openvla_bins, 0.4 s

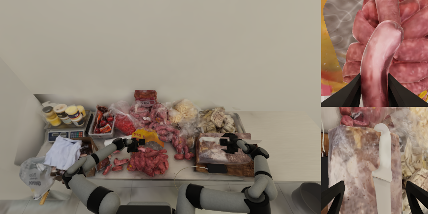R 423 245 975, -39 20 90, 8 -96 26, 80. L -181 330 1124, 37 58 73, 6 77 -64, 32. Camera 1206, -2 -69 -73

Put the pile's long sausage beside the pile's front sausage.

128 128 128 128 128 128 227 44 123 142 127 133 136 81
